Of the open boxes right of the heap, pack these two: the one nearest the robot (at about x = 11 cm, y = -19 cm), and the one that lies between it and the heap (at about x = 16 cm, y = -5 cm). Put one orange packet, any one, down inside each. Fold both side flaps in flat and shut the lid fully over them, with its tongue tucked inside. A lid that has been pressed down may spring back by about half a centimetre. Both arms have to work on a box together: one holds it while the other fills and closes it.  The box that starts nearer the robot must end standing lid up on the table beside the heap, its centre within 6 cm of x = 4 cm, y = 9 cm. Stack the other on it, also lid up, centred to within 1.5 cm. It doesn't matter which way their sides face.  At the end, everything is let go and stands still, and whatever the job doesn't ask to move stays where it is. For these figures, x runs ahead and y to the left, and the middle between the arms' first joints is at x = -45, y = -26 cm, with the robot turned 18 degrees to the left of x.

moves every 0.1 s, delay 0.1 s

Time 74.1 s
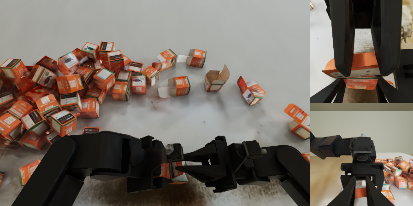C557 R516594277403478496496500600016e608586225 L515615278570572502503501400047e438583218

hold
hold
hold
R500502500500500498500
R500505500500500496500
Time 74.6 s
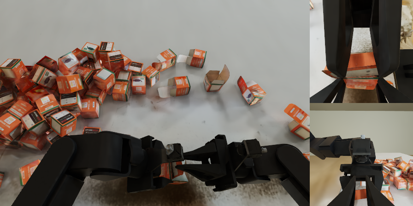C557 R516594277403478496496499600016e608585225 L515615278570572502503501400047e438583218

R503507500500500493500
R507508500500500491500
R511510498500499486500
R516512498500500481500
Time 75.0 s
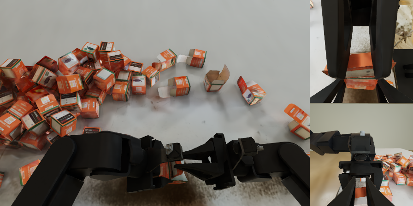C557 R515595277401487496496500600016e609584226 L515616278570572502503500400047e438583218

R517516497500500475500
R515518496500499471500
R510518495501498481500 L502499499
R506511494502498493500
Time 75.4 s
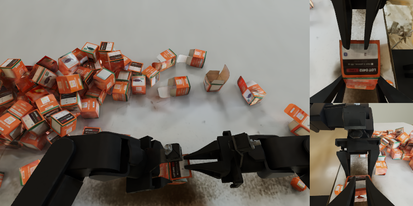C557 R521603279403522497497501600016e616580226 L515616278570571502503500400047e438583218

R503515496501499497500
R501517496
R498517497
R496519497
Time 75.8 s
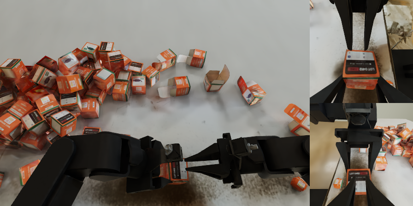C557 R522607279404526497496498600016e616579227 L515616278570571502503500400047e438583218

R493518495
R494519494
R497515494
R499511494
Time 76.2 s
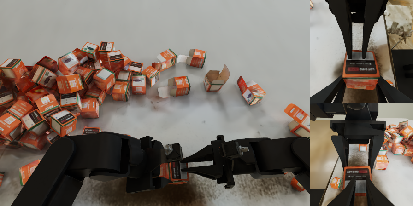C557 R520610279404526496496497600016e614580227 L515616278570571502503500400047e438583218

R500508494
R500508495
R500508495
R500507495
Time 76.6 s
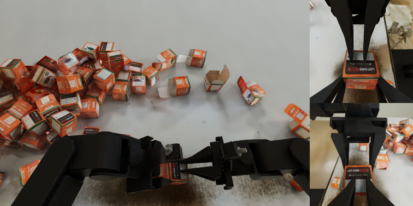C557 R520611278404526496496498600016e613580227 L515616278570572502503500400047e438583218

R500504496
R500502498
hold
hold
